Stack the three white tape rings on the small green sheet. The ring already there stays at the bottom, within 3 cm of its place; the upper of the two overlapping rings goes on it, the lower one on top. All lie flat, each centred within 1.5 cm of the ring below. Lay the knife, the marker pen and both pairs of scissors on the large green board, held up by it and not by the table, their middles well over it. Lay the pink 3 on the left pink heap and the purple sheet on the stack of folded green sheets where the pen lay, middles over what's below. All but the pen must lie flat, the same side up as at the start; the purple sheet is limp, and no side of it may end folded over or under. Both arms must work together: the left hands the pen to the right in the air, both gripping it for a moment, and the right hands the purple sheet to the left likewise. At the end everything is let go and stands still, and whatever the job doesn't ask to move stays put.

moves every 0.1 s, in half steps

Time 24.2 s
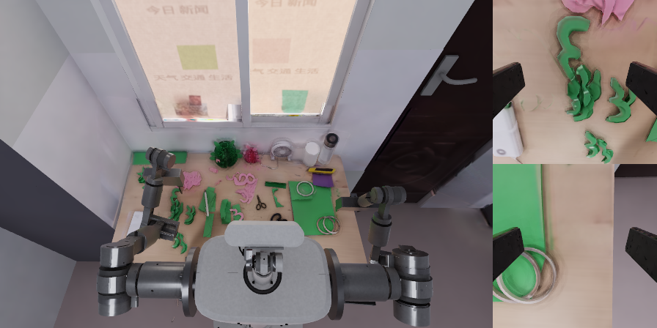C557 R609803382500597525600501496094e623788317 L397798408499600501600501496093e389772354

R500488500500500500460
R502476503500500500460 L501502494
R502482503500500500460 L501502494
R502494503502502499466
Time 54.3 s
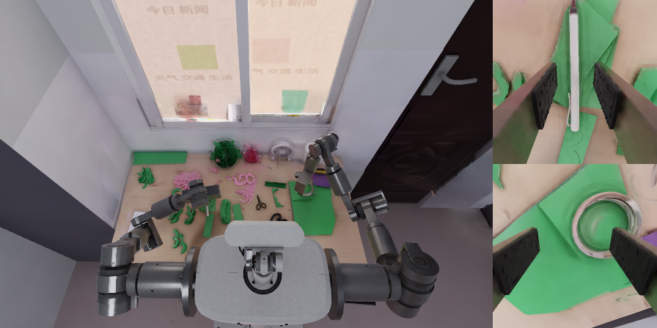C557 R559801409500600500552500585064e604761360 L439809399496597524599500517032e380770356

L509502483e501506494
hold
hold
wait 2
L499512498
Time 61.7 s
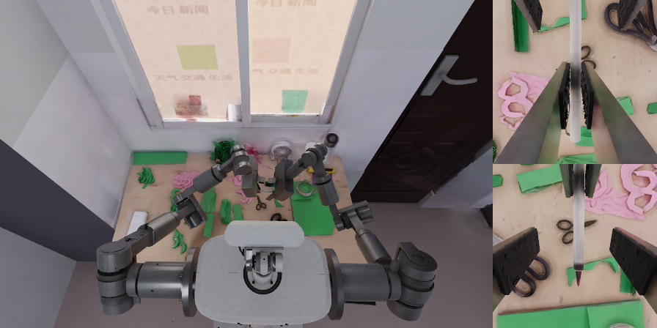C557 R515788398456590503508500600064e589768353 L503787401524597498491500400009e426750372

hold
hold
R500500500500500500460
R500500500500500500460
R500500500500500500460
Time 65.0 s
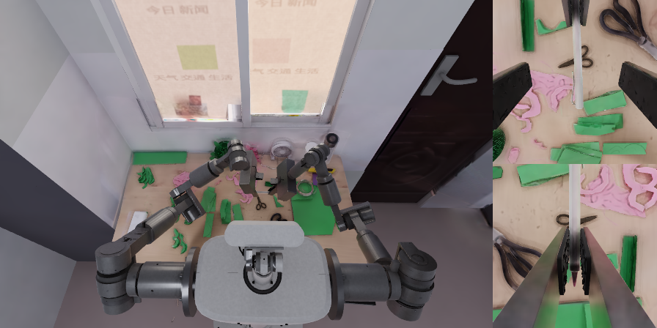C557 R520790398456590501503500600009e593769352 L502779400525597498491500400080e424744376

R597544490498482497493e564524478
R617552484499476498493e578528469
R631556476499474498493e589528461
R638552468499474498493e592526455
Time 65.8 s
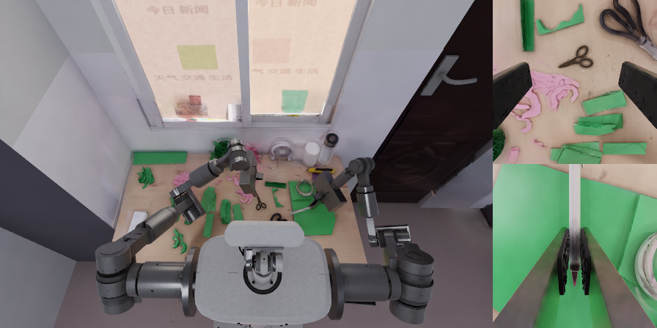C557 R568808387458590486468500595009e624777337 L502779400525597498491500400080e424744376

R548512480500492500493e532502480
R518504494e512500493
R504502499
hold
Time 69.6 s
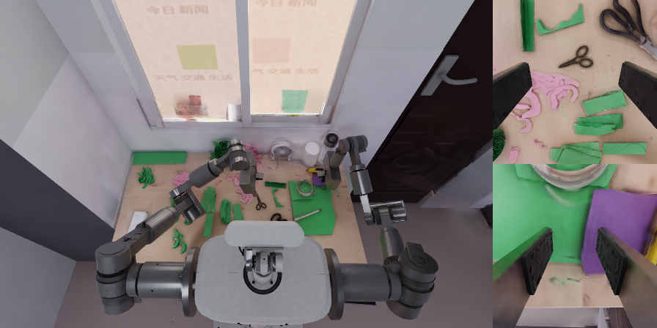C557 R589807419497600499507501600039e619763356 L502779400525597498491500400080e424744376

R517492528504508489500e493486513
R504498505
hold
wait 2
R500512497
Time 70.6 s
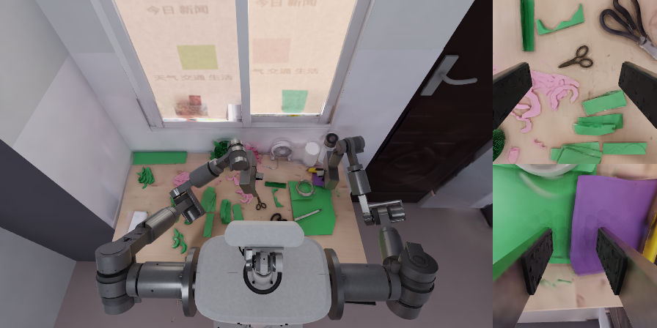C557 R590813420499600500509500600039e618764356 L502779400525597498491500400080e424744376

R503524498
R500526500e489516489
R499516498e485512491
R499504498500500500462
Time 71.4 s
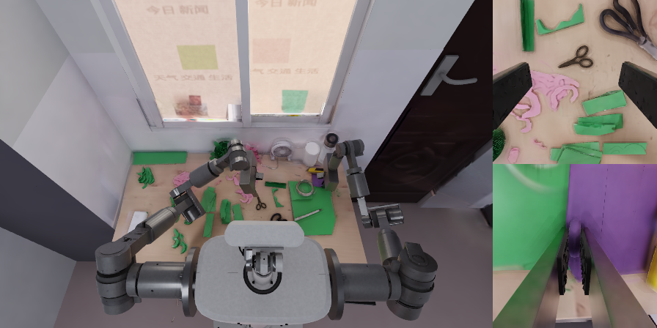C557 R591816421500600500510500600009e617766354 L502779400525597498491500400080e424744376

R500502500500500500493
R502490499
R504476499
R506472501
R506472501
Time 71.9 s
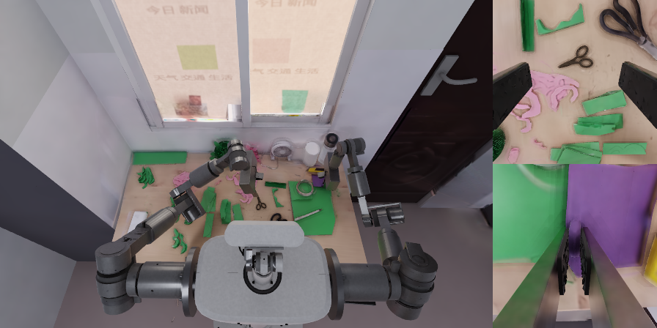C557 R591814420500600500509500600009e618765355 L502779400525597498491500400080e424744376

R508472501
R508472501
R506474501
R503484500
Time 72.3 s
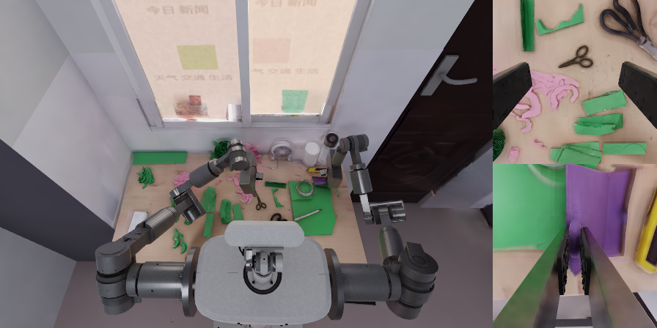C557 R593807420500600500509500600009e618763356 L502779400525597498491500400080e424744376

R503482500e490498503
R503474500e487496506
R500472500
R501472502
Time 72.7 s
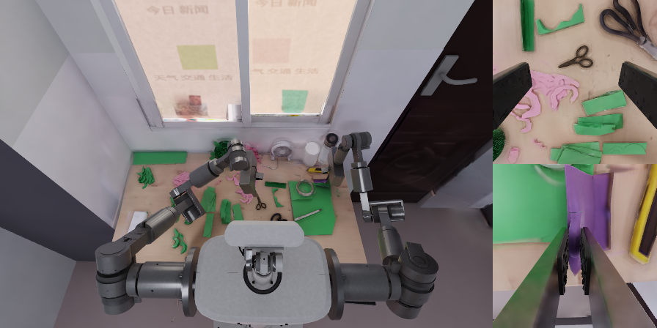C557 R593803420500600499510501600009e617761358 L502779400525597498491500400080e424744376

R503472500
R503472500
R503472500
R501482502
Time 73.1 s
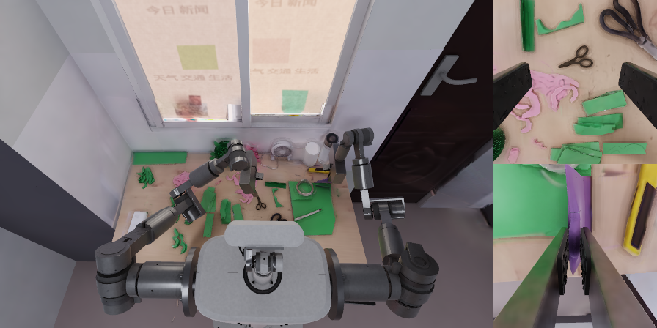C557 R594797420500600500509500600009e617759360 L502779400525597498491500400080e424744376

R500482503e487496506
R500474500e485494507
R497472500
R500472500
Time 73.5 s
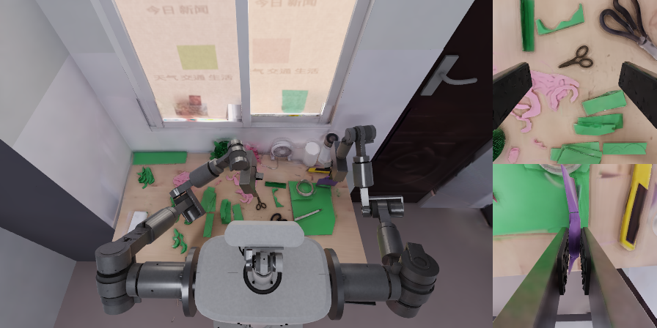C557 R594792420500600499509501600009e616757362 L502779400525597498491500400080e424744376

R501472502
R501472502
R500472500
R498482501
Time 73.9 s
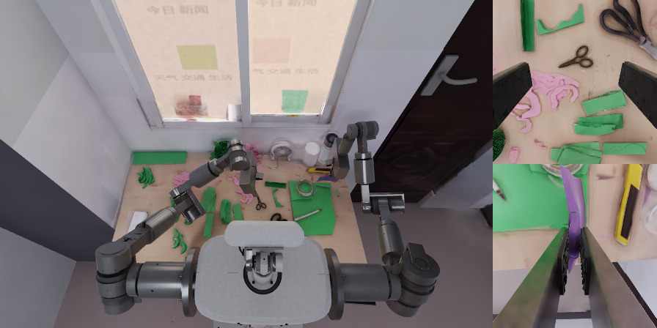C557 R594786420500600500509500600009e616754364 L502779400525597498491500400080e424744376

R498494501
hold
hold
hold
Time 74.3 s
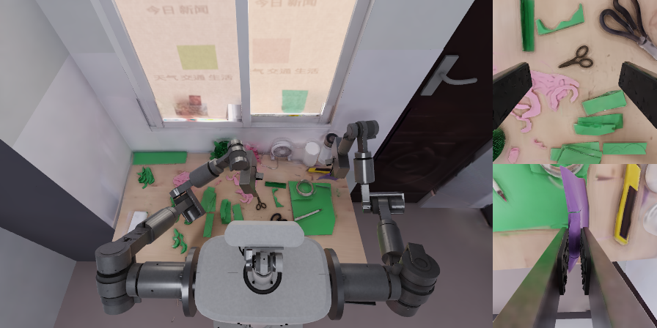C557 R594786420500600500509500600009e615754364 L502779400525597498491500400080e424744376

hold
hold
hold
hold
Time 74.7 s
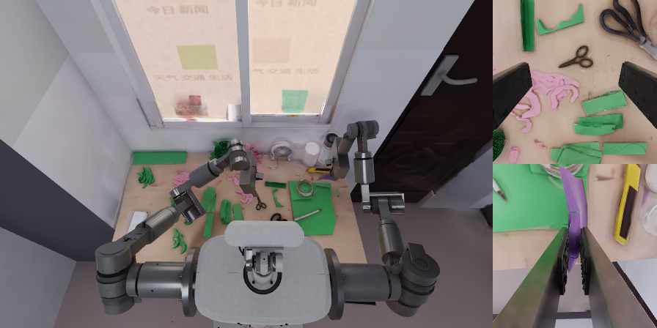C557 R594786420500600500509500600009e615754364 L502779400525597498491500400080e424744376

hold
hold
hold
hold
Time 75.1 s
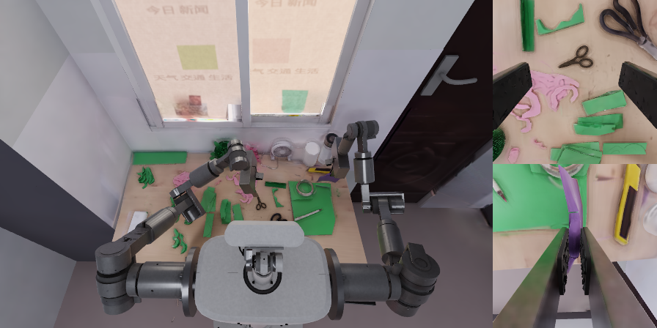C557 R594786420500600500509500600009e615754364 L502779400525597498491500400080e424744376

hold
hold
hold
hold
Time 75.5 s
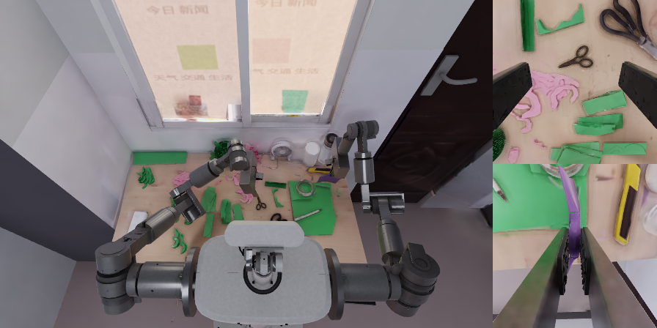C557 R594786420500600500509500600009e615754364 L502779400525597498491500400080e424744376

hold
hold
hold
hold
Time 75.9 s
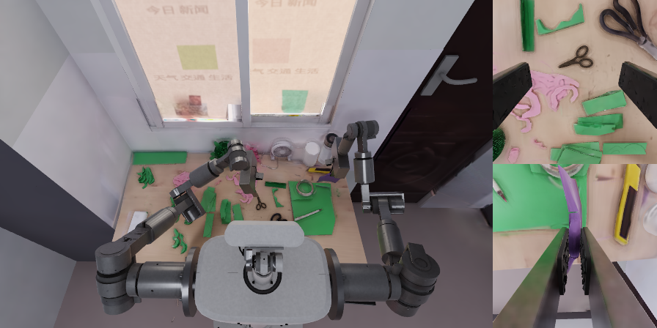C557 R594786420500600500509500600009e615754364 L502779400525597498491500400080e424744376

hold
hold
hold
hold
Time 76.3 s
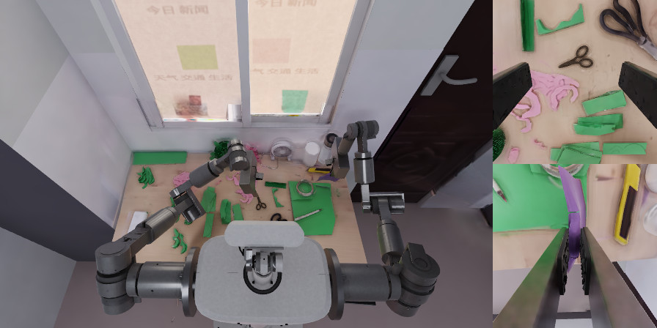C557 R594785420500600500509500600009e615754364 L502779400525597498491500400080e424744376

hold
hold
hold
hold
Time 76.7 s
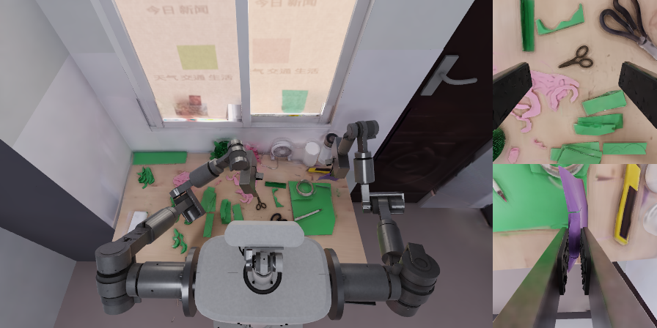C557 R594785420500600500509500600009e615754364 L502779400525597498491500400080e424744376

hold
hold
hold
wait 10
R468498498501500502493e481502502
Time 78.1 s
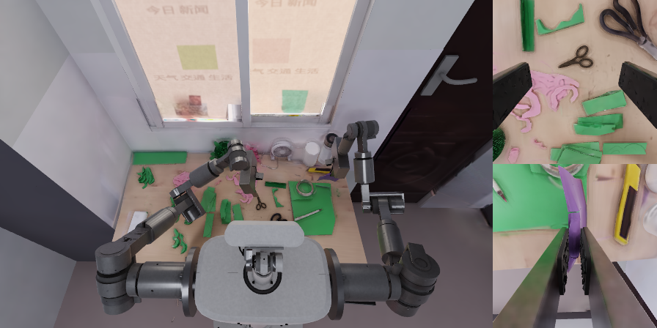C557 R593785420500600500510500600009e613754364 L502779400525597498491500400080e424744376

R382494486502498509493e431508503
R285486463502496516493e376514501
R232472434503496520493e342512490
R230460409503496523493e336508476
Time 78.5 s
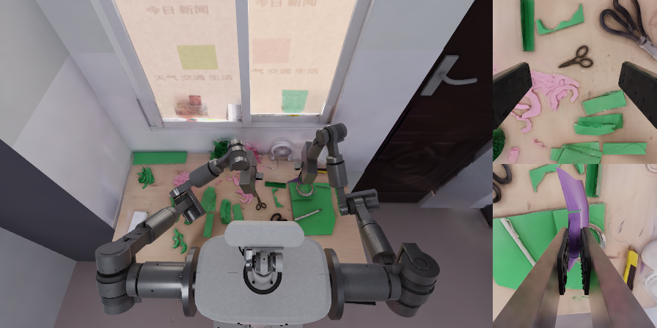C557 R548780410487599502510499600009e590755363 L502779400525597498491500400080e424744376

R272456404500496523493e356502469
R362468431498496514493e409498475
R447488471e464498490
R489498496
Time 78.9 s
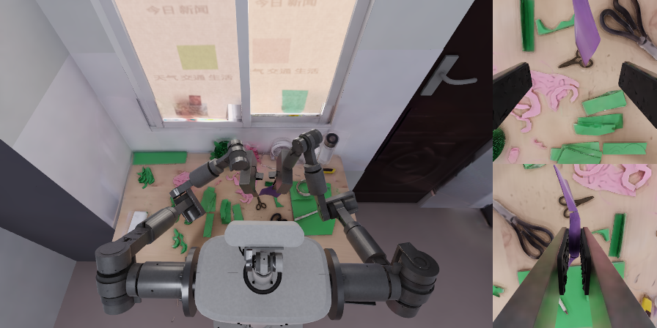C557 R522775398479598501507500600009e572755359 L502779400525597498491500400080e424744376

hold
hold
hold
hold
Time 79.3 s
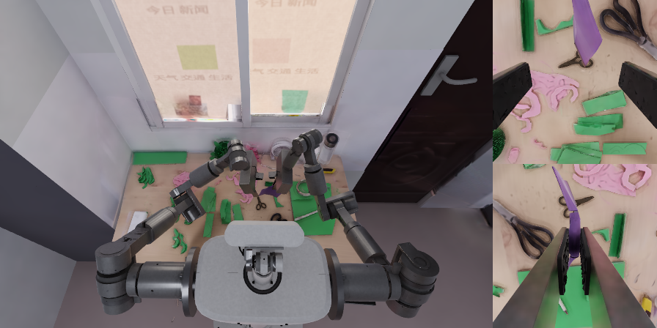C557 R522775398479598501507500600009e572755359 L502779400525597498491500400080e424744376

L505502496498502497500e500506497
L517504486492506486500e500524484
L530504477485510471500e498548471
L539504469479512458500e497568454
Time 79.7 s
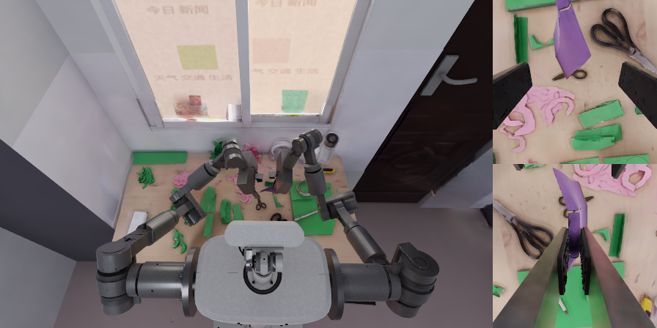C557 R522775398479598501507500600009e572755359 L504779398534593491486496401080e423749373

L539502472479512448500e496580440
L531498481480508439500e496586427
L516496495485500436500e497588416
L501500507492492438500e500584406
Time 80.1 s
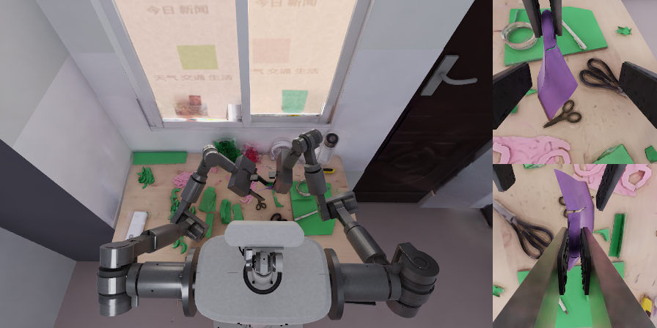C557 R522775398479598501507500600009e572755359 L511778395574563478477493403080e423769355

L482508519497486444500e501572408
L469516522499482453500e501562410
L463518521502480463500e502548422
L466518519502482473500e503534439
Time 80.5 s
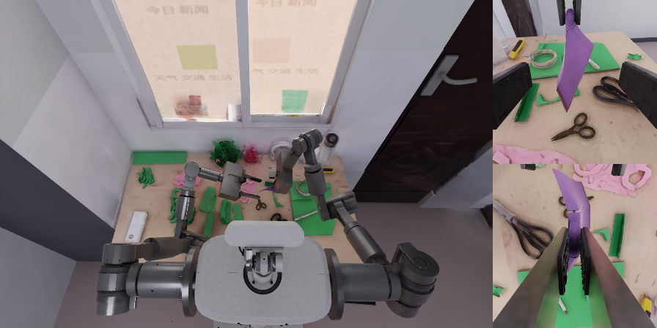C557 R522775398479598501507500600009e572755359 L505781400593536488488500401080e423781339

L477514510499488486500e502518463
L490506503499496496500e500508484
hold
hold
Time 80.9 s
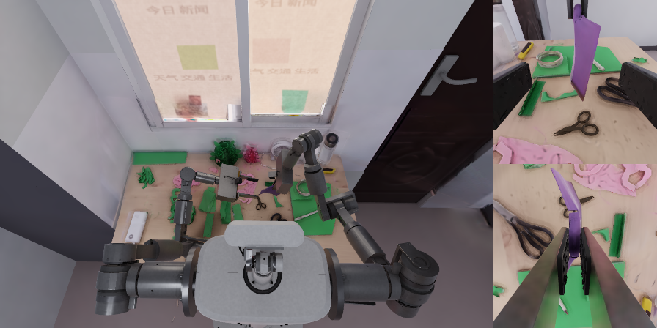C557 R522775398479598501507500600009e572755359 L502782401595531492492500400080e423783334

hold
hold
hold
L520506500e506502495
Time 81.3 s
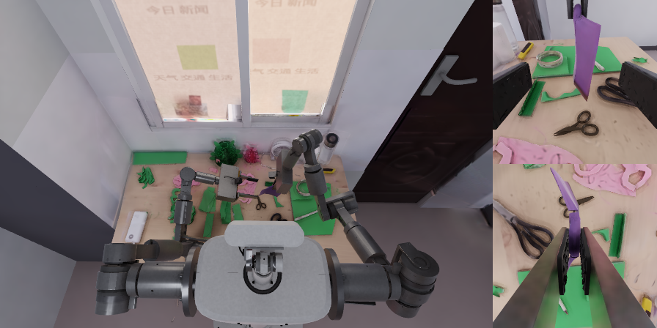C557 R522775398479598501507500600009e572755359 L502782401595531492492500400080e423783334

L558518495e515502490
L563520493e517502489
L529512495e507502492
L504502499
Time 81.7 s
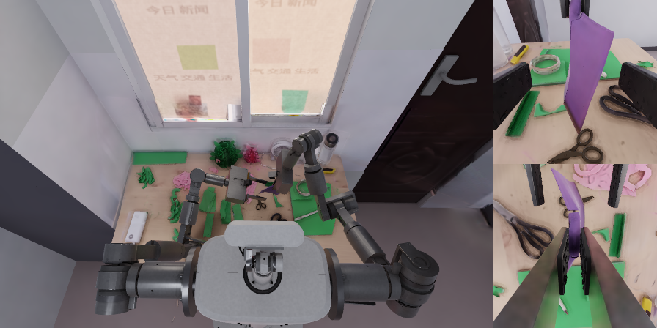C557 R522775398479598501507500600009e572755359 L513785399595531491491500400080e426783333

hold
hold
hold
hold
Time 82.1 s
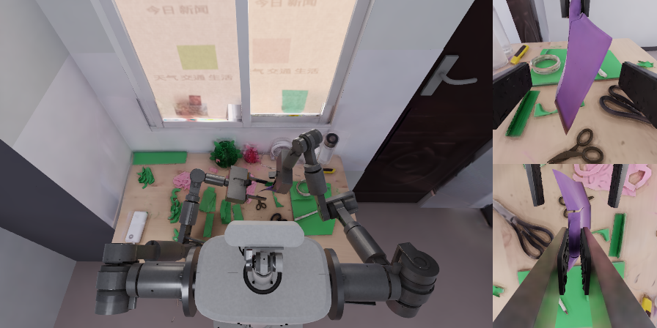C557 R522775398479598501507500600009e572755359 L513785399595531491491500400080e426783333

hold
hold
L500500500500500500460
L500500500500500500460
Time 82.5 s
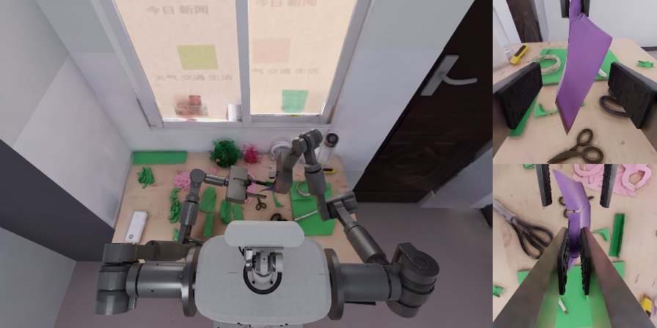C557 R522775398479598501507500600009e572755359 L513785399595531491491500400052e426783333

L500500500500500500460
L500500500500500500460
L500500500500500500471
L500500500500500500491
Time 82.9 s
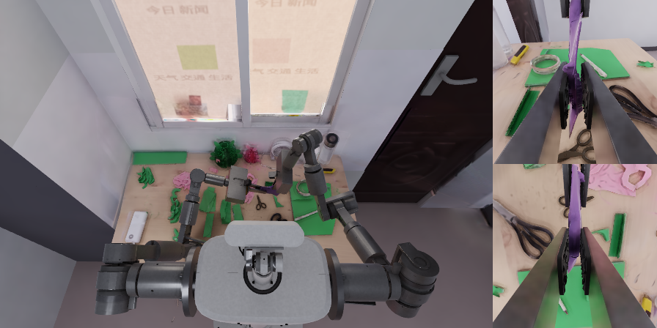C557 R522775398479598501507500600009e572755359 L513785399595531491491500400008e426783333

L502500499500500500492
L500500500500500500492
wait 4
R500500500500500500521
R500500500500500500521
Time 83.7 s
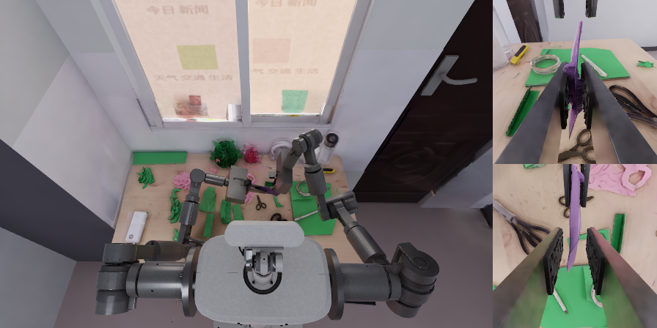C557 R522775398479598501507500600025e572755359 L513785399595531491491500400008e426783333

R500500500500500500508
hold
hold
hold
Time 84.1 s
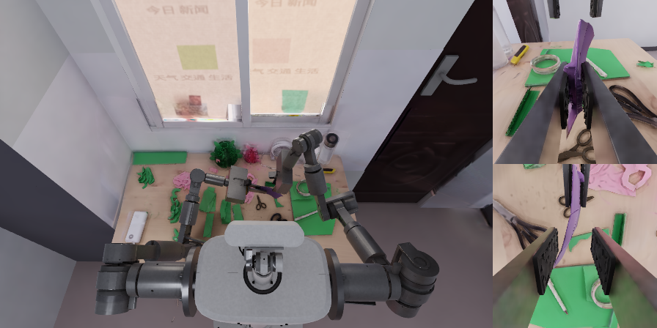C557 R522775398479598501507500600029e572755359 L513785399595531491491500400008e426783333

R506490498500500500524
R512478499500500500524
R513476500500500500506
R513476500
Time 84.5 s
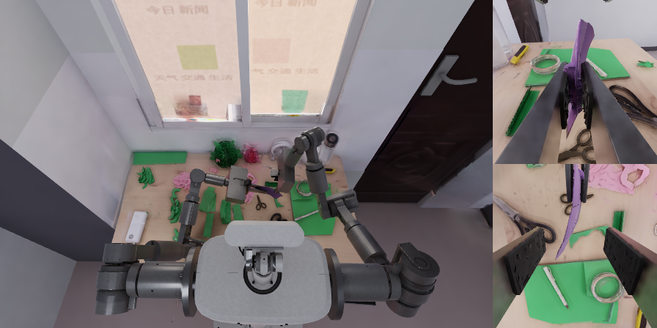C557 R525771398479598501507501600053e572754361 L513785399595531491491500400008e426783333

R514476499
R509482498
R503494500e512494509
Re512498506
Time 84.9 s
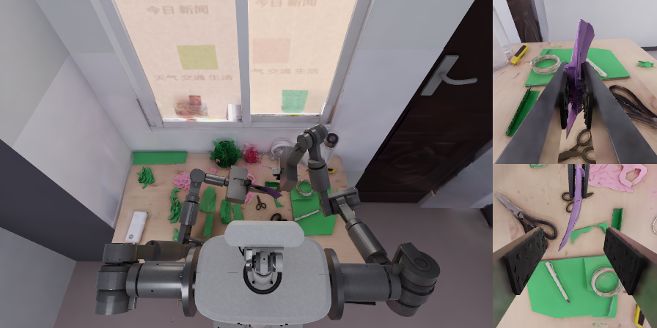C557 R526768397479598501507501600053e574752362 L513785399595531491491500400008e426783333

hold
hold
hold
L493498501501500504492e500498503
L473494501502502519492e496490521
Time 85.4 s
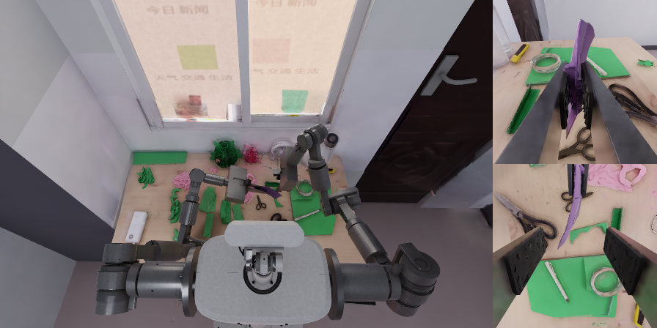C557 R526768397479598501507501600053e574752363 L512785400594532491491500400008e426783333

L443488509503502536492e493478543
L415478521506496549492e491468560
L391470533506486556492e489460567
L378460540505476555492e489456567
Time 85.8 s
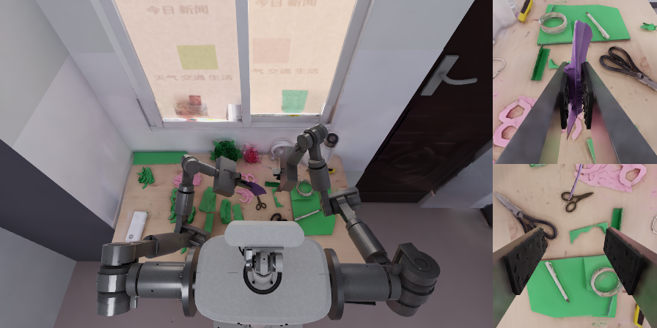C557 R526768397479598501507501600053e574752363 L491780404575566498498499400008e424776346

L380452538506470546492e490458559
L399456531506470536492e493464546
L438470518503480520492e495478529
L478488507501492507492e499490511
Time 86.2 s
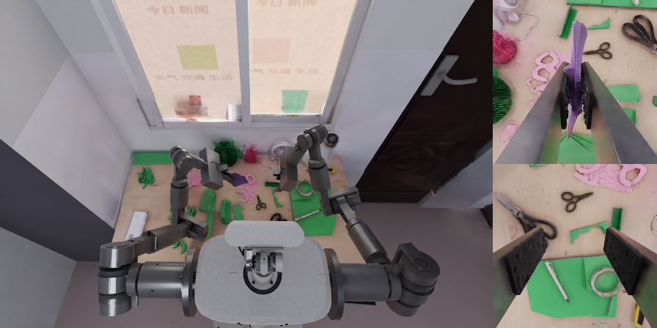C557 R526768397479598501507501600053e574752363 L474772410558580512515504401008e423770355

L496498501
hold
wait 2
L485514507501498507492e492500503
L446544519499492528492e476498511
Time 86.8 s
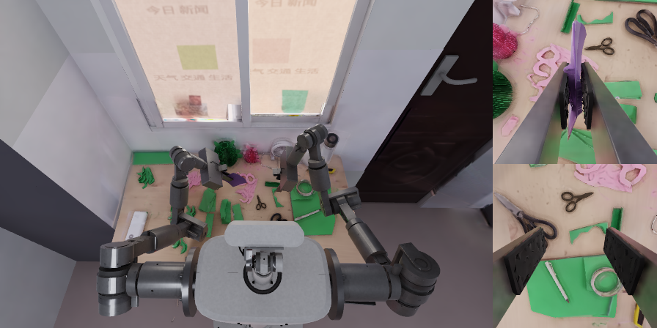C557 R526768397479598501507501600053e574752363 L471775411553584513517504402008e421769356

L397568530498482552492e459494519
L359570537499476567492e447490524
L345554536503474569492e446488522
L363530529506478559492e455490517
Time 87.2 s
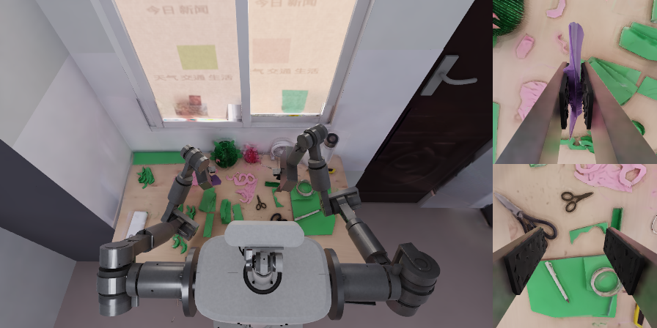C557 R526768397479598501507501600053e574752363 L442788418506598519529516406008e412768360

L410512518504484538492e470492511
L465502507503494513492e488498504
L494500502
hold
